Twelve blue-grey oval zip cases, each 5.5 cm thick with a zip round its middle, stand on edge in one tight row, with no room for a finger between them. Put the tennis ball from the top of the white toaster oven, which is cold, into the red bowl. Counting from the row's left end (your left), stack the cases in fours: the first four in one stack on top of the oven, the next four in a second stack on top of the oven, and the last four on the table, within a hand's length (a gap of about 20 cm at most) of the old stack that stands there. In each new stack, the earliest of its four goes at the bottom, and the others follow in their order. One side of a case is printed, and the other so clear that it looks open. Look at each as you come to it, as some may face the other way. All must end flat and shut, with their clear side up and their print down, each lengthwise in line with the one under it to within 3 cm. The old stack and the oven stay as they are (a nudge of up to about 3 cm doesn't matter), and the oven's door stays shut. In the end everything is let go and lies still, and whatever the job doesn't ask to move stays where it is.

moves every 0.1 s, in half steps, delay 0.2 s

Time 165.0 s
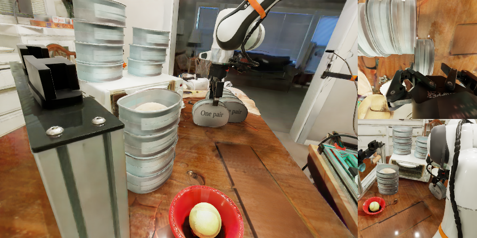C525 R544564429502600497499497400088e610432358

R491514514506496504460
R491508514506496504460
R492506512504496504460
R494506512504498502460
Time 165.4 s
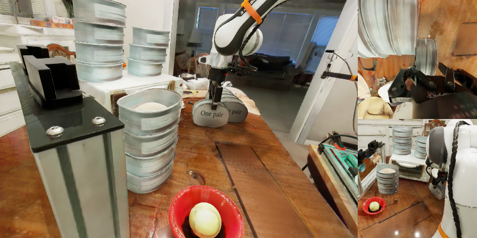C525 R544567430501600498500498400066e609434359

R496506512504498502460
R496506510504498502460
R496506508504498502460
R498506506
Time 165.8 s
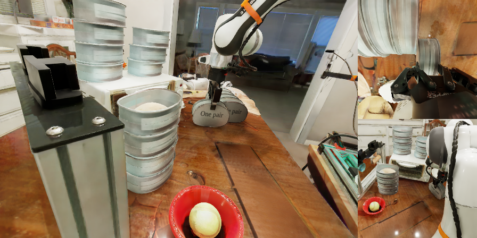C525 R543567430500600498500498400058e609434359

R502506504
R502506502
R502506500
R502462498
